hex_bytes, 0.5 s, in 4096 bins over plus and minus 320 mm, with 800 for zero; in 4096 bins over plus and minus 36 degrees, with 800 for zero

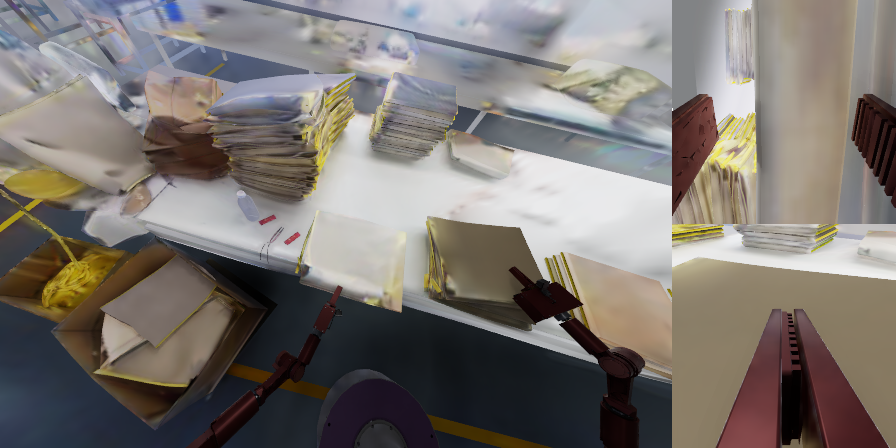R 729 633 191, -24 27 93, 97 0 25, 0. L 83 799 138, 46 0 89, 0 100 0, 60. Base. Camera 817, 8 87 49, 100 -9 0

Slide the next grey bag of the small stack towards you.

7E87168F58087DC7EAFFF7F480B6FA8037F98065A9800800808
